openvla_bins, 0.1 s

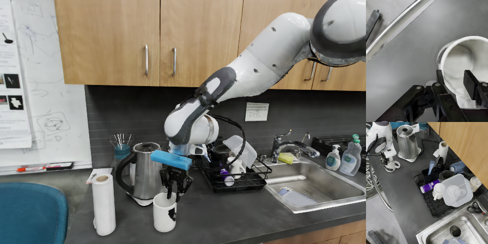R -34 275 648, -14 99 4, -89 -15 44, 34. Camera 549, 4 -97 -25

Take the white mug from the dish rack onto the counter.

138 125 134 131 120 126 118
